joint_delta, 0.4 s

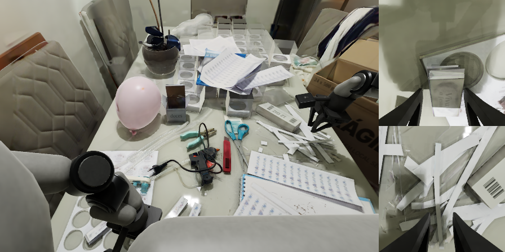R joints -49 74 -53 -99 4 14 -67, 481 -342 84, 2 17 -98, 100 -9 1, 25. L joints -73 75 -111 -131 -76 -33 -41, 201 180 15, -1 0 -100, 30 95 0, 46. Torso joints 560. Base. Camera 63 61 525, 70 0 -72, -1 -100 -1

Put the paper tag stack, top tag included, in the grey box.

R500500500500500500500501 L500500500500495503500489 B500500500
